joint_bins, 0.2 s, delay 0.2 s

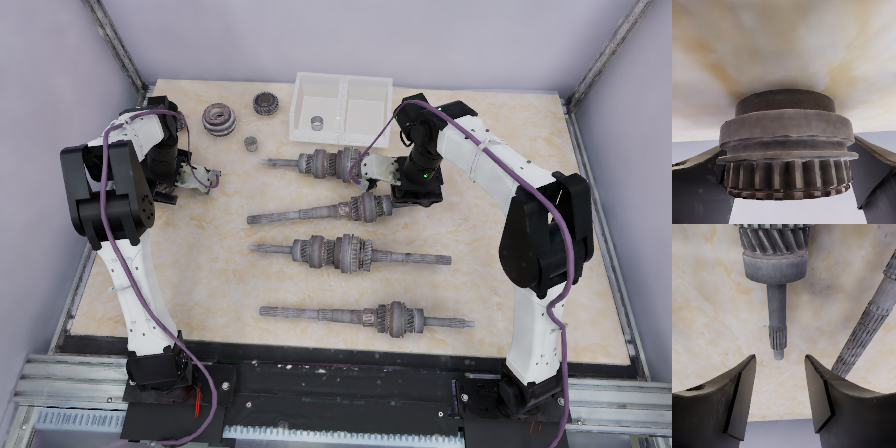R joints 25 120 103 -66 -2 -72, 397 -150 82, 7 10 -99, 99 12 8, 49. L joints 11 132 101 -54 -21 104, 439 486 17, -1 36 -93, -100 4 2, 90. Camera -81 16 840, 46 2 -89, 4 -100 0

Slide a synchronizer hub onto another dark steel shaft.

128 128 128 128 128 128 136 128 128 128 128 128 128 255
